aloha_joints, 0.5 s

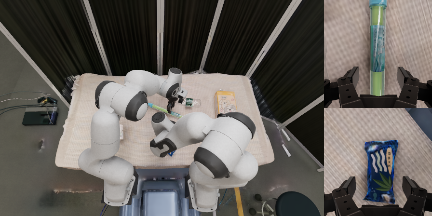R joints -1 -5 52 -164 4 151 127, 211 -18 59, -8 -15 -99, -82 58 -2, 68. L joints -16 27 -14 -117 2 132 33, 465 -41 64, -21 2 -98, -92 34 20, 56. Camera -163 -2 1200, 48 2 -87, 6 -100 1
[-0.287, 0.475, -0.251, -2.040, 0.035, 2.312, 0.584, 0.66, -0.025, -0.080, 0.909, -2.859, 0.065, 2.641, 2.222, 0.80]

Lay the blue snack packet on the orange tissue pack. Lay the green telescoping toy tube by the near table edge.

[-0.291, 0.514, -0.247, -2.074, 0.051, 2.405, 0.575, 0.66, -0.079, 0.091, 0.867, -2.864, -0.241, 2.739, 2.433, 0.80]
